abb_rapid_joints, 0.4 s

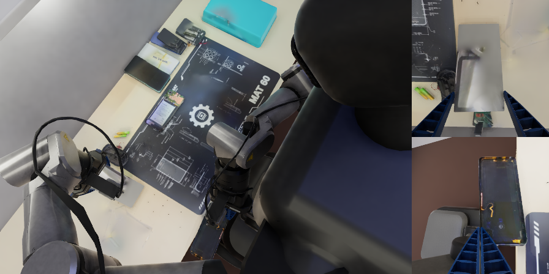R joints -24 -10 64 -104 137 -78 72, 64 159 62, -33 49 -81, 94 13 -31, 2. L joints -71 52 -75 -64 -92 -70 59, 454 273 93, -4 -1 -100, -7 100 -1, 79. Camera 129 186 855, 15 -24 -96, -84 -54 0
T_ROB_R: MoveAbsJ [-23.5,-9.6,64.0,-103.9,137.2,-77.6,71.6], vmax, fine, tool0;
T_ROB_R: g_MoveTo 1.7;
T_ROB_L: MoveAbsJ [-70.6,51.5,-75.3,-63.7,-91.5,-69.7,58.6], vmax, fine, tool0;
T_ROB_L: g_MoveTo 78.8;

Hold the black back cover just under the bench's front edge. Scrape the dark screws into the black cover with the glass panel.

T_ROB_R: MoveAbsJ [-25.4,-11.7,69.7,-103.6,137.1,-72.0,75.4], vmax, fine, tool0;
T_ROB_R: g_MoveTo 0.0;
T_ROB_L: g_MoveTo 38.0;
